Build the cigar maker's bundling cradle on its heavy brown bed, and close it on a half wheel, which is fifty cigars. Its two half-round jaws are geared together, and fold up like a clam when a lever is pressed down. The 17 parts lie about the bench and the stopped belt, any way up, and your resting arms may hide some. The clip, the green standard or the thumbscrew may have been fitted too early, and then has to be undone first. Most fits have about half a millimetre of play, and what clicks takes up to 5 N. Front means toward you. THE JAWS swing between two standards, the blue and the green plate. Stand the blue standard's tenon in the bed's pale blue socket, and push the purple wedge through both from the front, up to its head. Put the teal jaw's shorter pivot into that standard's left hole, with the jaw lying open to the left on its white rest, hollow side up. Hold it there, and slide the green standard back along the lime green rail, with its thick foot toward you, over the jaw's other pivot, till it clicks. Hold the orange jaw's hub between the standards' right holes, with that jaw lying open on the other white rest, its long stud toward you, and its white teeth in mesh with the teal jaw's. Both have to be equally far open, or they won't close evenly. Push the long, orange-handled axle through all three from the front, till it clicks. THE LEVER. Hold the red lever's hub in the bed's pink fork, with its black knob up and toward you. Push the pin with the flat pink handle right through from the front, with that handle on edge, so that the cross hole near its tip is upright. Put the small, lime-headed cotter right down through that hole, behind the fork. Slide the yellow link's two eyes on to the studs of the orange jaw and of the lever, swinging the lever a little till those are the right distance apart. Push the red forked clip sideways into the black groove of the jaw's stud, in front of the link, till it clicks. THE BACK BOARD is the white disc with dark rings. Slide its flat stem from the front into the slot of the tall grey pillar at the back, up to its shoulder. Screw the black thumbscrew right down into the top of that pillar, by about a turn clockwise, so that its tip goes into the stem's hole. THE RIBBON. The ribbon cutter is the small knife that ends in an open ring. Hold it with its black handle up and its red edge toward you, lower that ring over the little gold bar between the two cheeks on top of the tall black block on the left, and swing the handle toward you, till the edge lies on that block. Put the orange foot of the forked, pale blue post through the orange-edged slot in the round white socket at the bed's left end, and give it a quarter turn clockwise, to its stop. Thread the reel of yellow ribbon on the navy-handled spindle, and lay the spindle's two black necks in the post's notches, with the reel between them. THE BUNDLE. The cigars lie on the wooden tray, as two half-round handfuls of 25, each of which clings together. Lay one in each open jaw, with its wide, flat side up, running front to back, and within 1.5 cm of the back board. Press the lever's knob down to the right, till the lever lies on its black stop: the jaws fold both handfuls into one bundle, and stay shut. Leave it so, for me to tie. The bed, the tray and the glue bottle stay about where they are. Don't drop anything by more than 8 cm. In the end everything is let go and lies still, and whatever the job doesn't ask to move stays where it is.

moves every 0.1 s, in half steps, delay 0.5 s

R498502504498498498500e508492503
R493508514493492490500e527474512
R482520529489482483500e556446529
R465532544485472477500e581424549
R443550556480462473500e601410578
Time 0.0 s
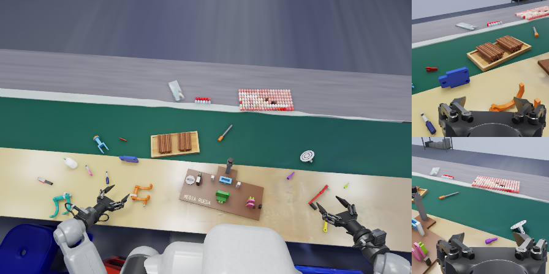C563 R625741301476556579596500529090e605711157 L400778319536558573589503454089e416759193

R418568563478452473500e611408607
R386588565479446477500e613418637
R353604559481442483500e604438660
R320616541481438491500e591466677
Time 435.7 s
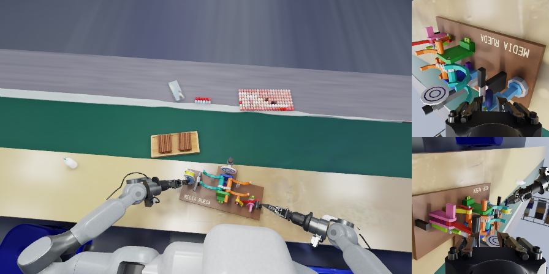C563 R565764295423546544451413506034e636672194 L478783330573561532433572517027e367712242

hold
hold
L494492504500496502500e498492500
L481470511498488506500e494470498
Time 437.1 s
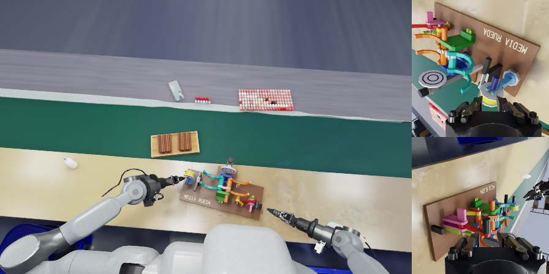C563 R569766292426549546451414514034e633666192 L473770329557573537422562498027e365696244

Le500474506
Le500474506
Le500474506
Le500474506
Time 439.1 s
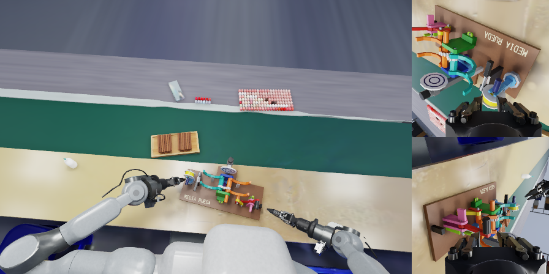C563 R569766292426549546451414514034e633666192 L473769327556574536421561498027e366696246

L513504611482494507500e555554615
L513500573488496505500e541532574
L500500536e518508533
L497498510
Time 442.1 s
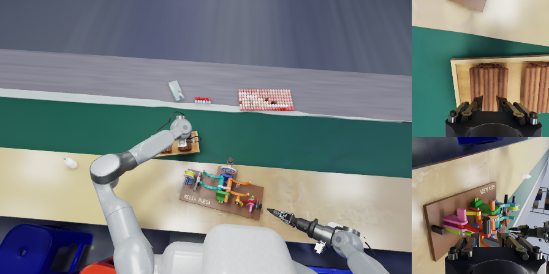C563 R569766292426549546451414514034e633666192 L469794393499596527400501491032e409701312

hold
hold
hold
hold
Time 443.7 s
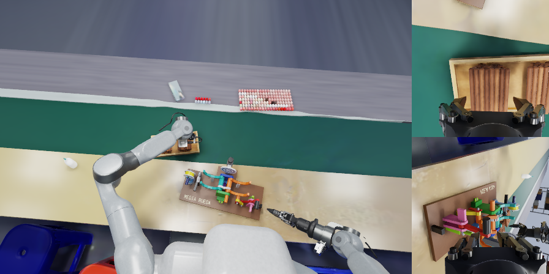C563 R569766292426549546451414514034e633666192 L469797394498596527400500491088e411702313

L500512504
L500512502
L498510502e508490505
L498510504e508488505
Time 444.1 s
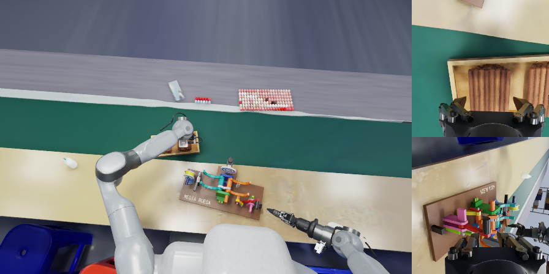C563 R569766292426549546451414514034e633666192 L469800394498597526400500491088e412701314

L496508506
L498508504
L498510504
L500512502
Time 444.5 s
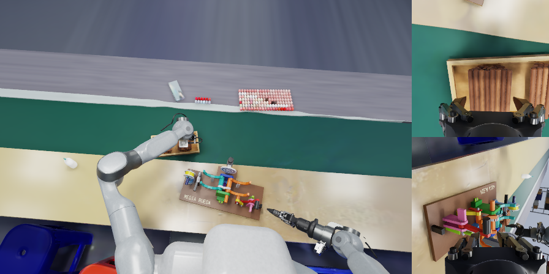C563 R569766292426549546451414514034e633666192 L469801395498597526400500492088e413702315

L500508502
Le504490504
Le504488504
L498496502
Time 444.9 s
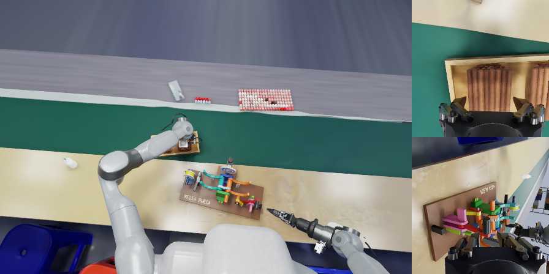C563 R569766292426549546451414514034e633666192 L469803395498596526400500491088e414700315

hold
hold
hold
L500500500500500500460
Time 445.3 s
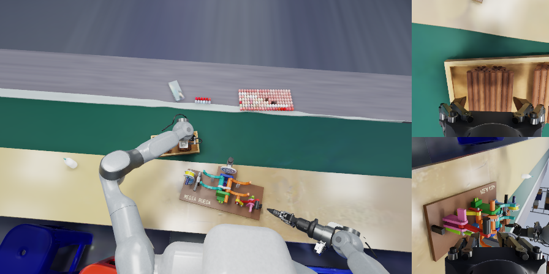C563 R569766292426549546451414514034e633666192 L469805395498597526400500491088e415700316

L500500500500500500460
L500500500500500500460
L500500500500500500460
L500500500500500500460
hold
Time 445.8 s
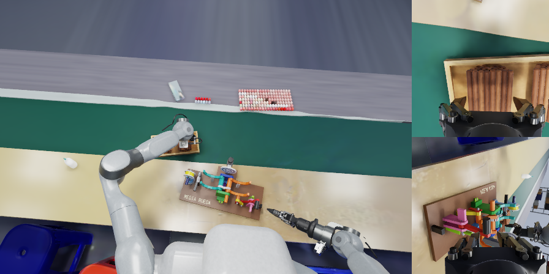C563 R569766292426549546451414514034e633666192 L469805395497596526400500491083e415700316

hold
hold
hold
L518482499502502498490e502490502
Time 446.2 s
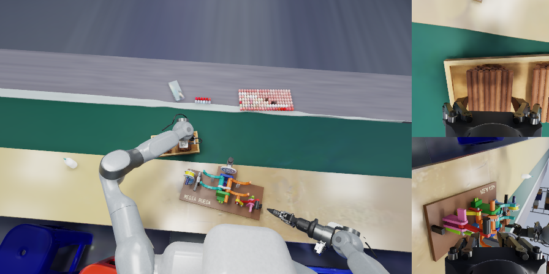C563 R569766292426549546451414514034e633666192 L469805395497596526400500491080e416699316

L564434494504504496490e510466507
L621368479505510492490e523432513
L667312450507518490490e533400512
L675284409508522494490e536376504
L654284362504526502490e542360491
L615302323503530514490e543352477
L564334306505530524490e540356461
L516374309506528532490e537368452
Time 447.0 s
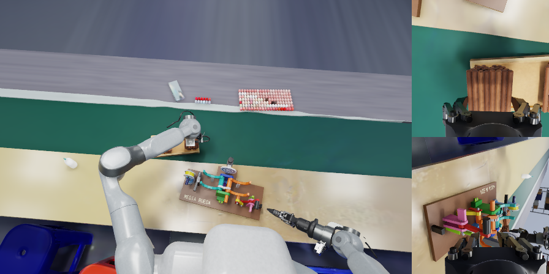C563 R569766292426549546451414514034e633666192 L484788392502596528400503494080e418690317

L480412333506522534490e531390448
L464442374506516530490e523418454
L469468426503510520490e514450471
L486486471503504510490e507480488
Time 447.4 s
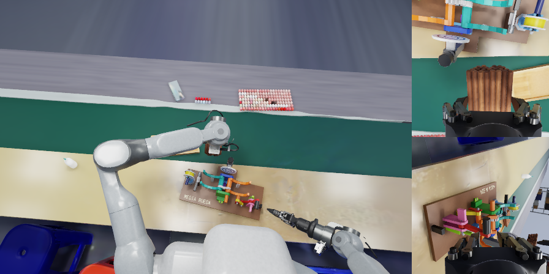C563 R569766292426549546451414514034e633666192 L510747362502596528401499510080e426663315

L498496494
hold
hold
hold
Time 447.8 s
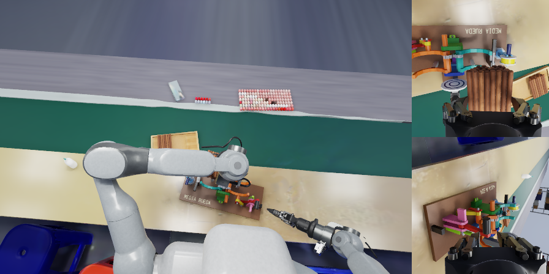C563 R569766292426549546451414514034e633666192 L507731332486594531405478523080e432643306

L500524504e505512510
L499588512500496500490e518538533
L497660510e535570554
L494700496e546592563
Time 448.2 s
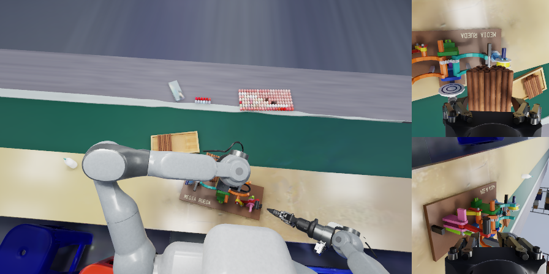C563 R569766292426549546451414514034e633666192 L506730330484593532406475523080e433642306

L493688480496504504490e545592555
L494628474496504502490e532566534
L495556484e513528513
L498512496
hold
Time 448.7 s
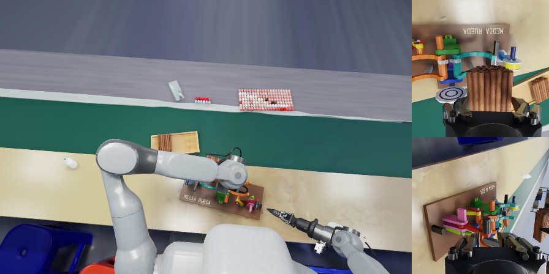C563 R569766292426549546451414514034e633666192 L507750333484593534405476521080e437650311

hold
hold
L500500500500500502490
L500500500498500504490
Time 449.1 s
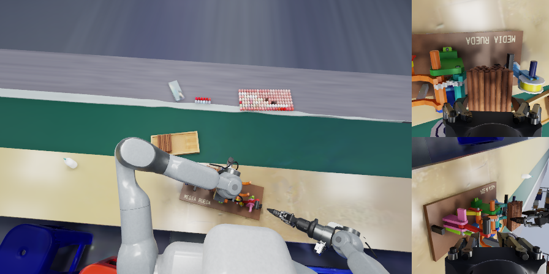C563 R569766292426549546451414514034e633666192 L506771330484593532406476523080e442661318

hold
Le514478493
L500508500e518480493
L498512502
L500518500
L500516498
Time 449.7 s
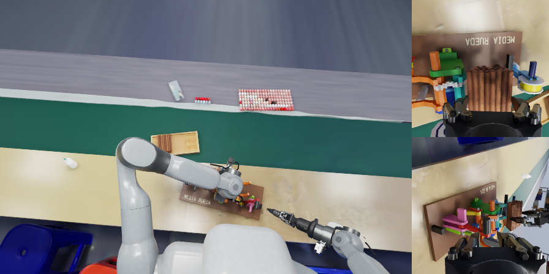C563 R569766292426549546451414514034e633666192 L506772330483593532406475523080e443661318

L500514498
L500514498
L502514498
L502508500
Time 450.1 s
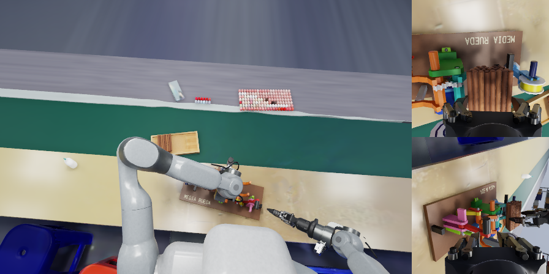C563 R569766292426549546451414514034e633666192 L506773330482593532406474523080e445659317

L502508500
L500510500
L500512498
L500512498
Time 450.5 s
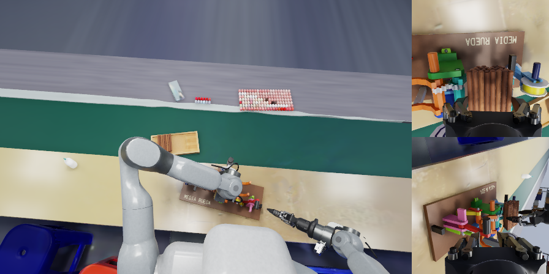C563 R569766292426549546451414514034e633666192 L506775330482593532406474523080e446660318

L502512498
L500512498
L500512500
L500512500
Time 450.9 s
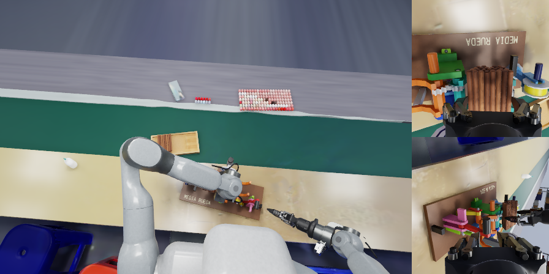C563 R569766292426549546451414514034e633666192 L506777330482593532406474523080e446661318

L502510498
L502506498
L500504500
hold
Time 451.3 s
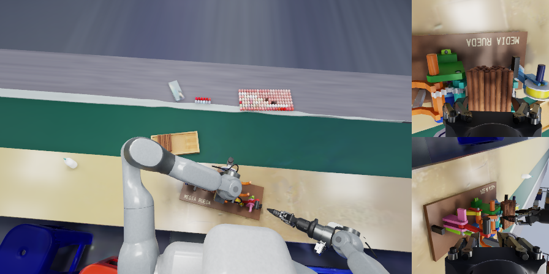C563 R569766292426549546451414514034e633666192 L506779330482593532406474523080e447662319

hold
hold
hold
hold
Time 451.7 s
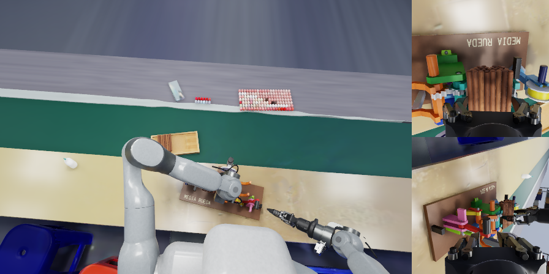C563 R569766292426549546451414514034e633666192 L506780330482593532406474523080e447663319

hold
hold
L500500498498502500514
L500500498500500500510
L500500498500500500509
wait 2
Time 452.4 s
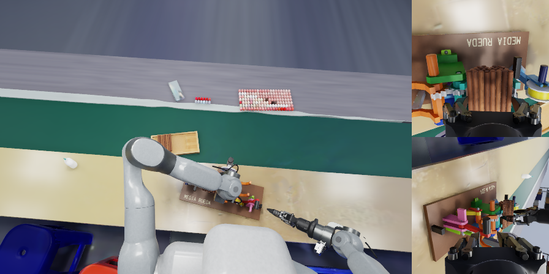C563 R569766292426549546451414514034e633666192 L506780330482593532406474523080e448663319

hold
hold
hold
hold
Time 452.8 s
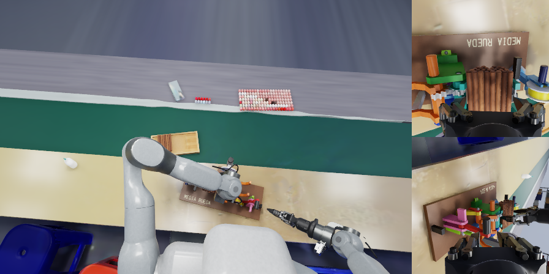C563 R569766292426549546451414514034e633666192 L506780330482593532406474523088e448663319

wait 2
L497490490502498498500e494494498
L490466465505490490500e473478490
L480438433509484483500e453462479
L467424414511484481500e442454472
L461432414509486483500e444456471
L468456440505492490500e461470478
L486482473e483488489
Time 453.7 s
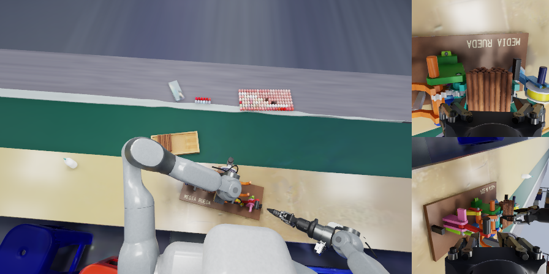C563 R569766292426549546451414514034e633666192 L506779328483593532405476521088e446662318

L496496492
hold
hold
hold
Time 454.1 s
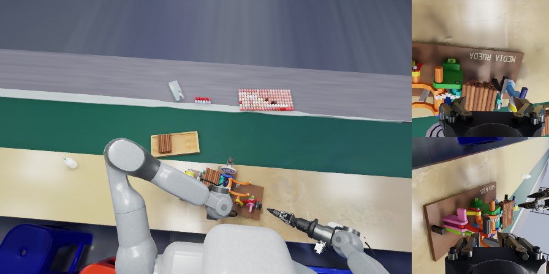C563 R569766292426549546451414514034e633666192 L500766314490592537401486508088e437654314

L505504522502498496500e490504501
L515514579505492486500e466516498
L510528656509484475500e434532496
L472544722514478473500e409548492
L404564758517476479500e395558482
L323586751515476491500e392564473
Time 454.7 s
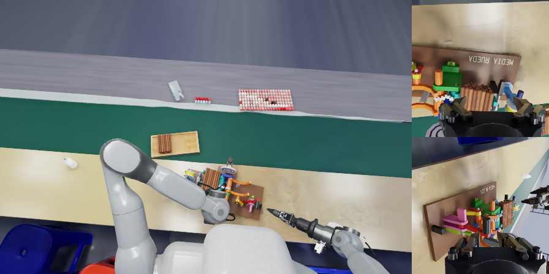C563 R569766292426549546451414514034e633666192 L499765312491592538401487508088e434654313

L365560645508482500500e437540482
L336568610504484504500e443538477
L304582606504492506500e432542468
L324568571501486510500e448532473
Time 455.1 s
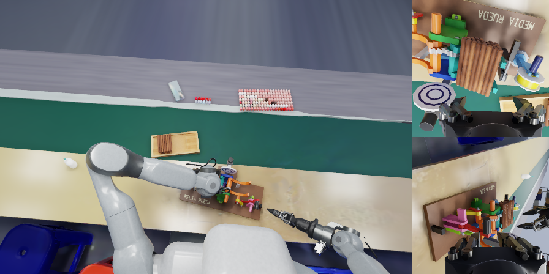C563 R569766292426549546451414514034e633666192 L498771346504589545400504500088e421660311

L366554532498492508500e467522480
L405536524500498504500e475516484
L419530511498494506500e481512489
L484508503
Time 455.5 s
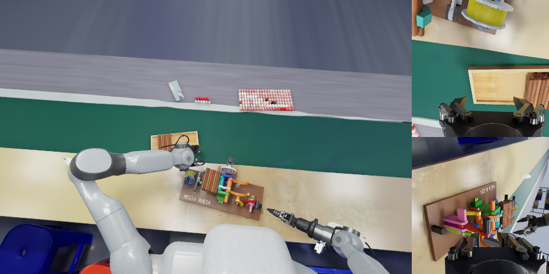C563 R569766292426549546451414514034e633666192 L468784379502586552401507492088e406669307

hold
hold
hold
L502508504
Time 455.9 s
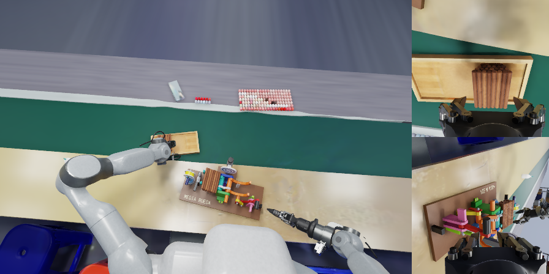C563 R569766292426549546451414514034e633666192 L441794387494586551401502486088e397674302

L502516508
L501518510498500500500
L499516510
L499512510
L498512508498500502500
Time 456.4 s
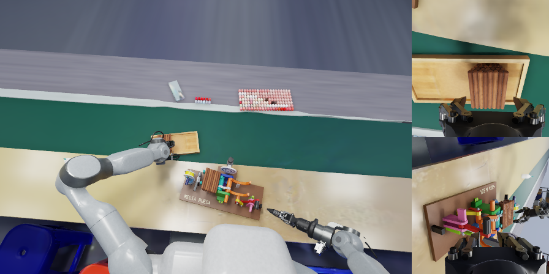C563 R569766292426549546451414514034e633666192 L441795387494586551401501486088e397674302

L500510506
L500508506
L498510504
L498510504
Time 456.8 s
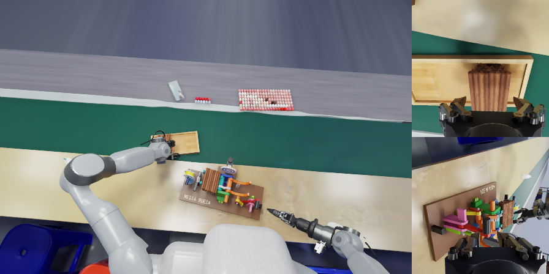C563 R569766292426549546451414514034e633666192 L441798389494586551401501486088e399676304

L498510504
L498508506
L498508506
L500508506
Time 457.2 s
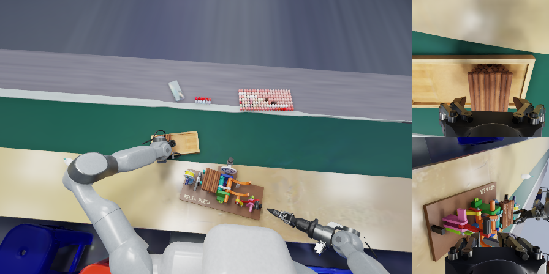C563 R569766292426549546451414514034e633666192 L441800390493586550401500487088e401677306

L498510504
L498508506
L498508506
L500508506
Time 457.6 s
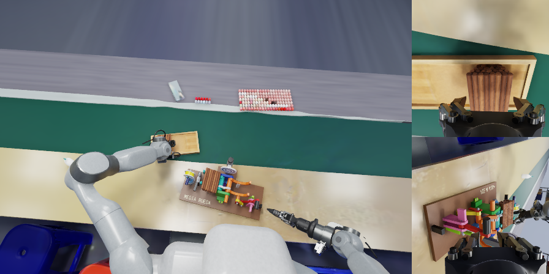C563 R569766292426549546451414514034e633666192 L441802391493586550401500486088e401678306

L500506502
hold
hold
hold
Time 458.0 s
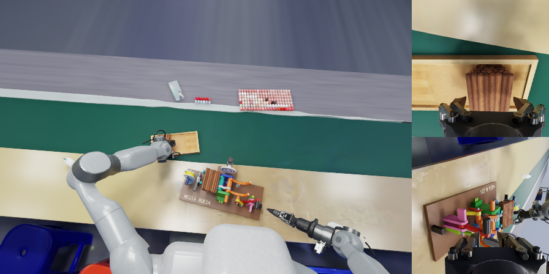C563 R569766292426549546451414514034e633666192 L440803392493586550401500486088e402679307

hold
L500500500500500500460
L500500500500500500460
L500500500500500500460
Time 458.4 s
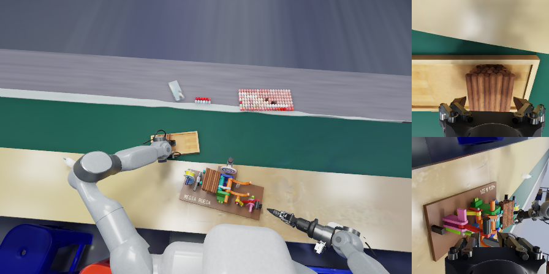C563 R569766292426549546451414514034e633666192 L440804392493587550401500486088e403680308

L500500500500500500460
L500500500500500500460
hold
hold
hold
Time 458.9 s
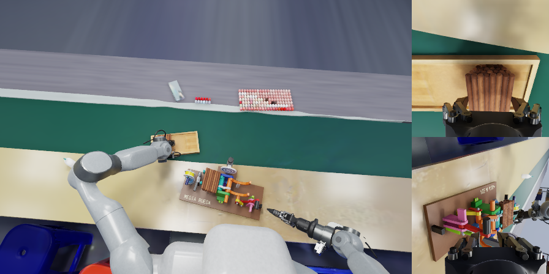C563 R569766292426549546451414514034e633666192 L440804392493586550401500486080e403680308

hold
L522484501500500496490e500494500
L578436495499500490490e502480498
L649370483501502484490e504460494
L704310459505510482490e505442490
L718282424505520484490e507434486
L696278392505526488490e505432480
L653300378506528496490e505438478
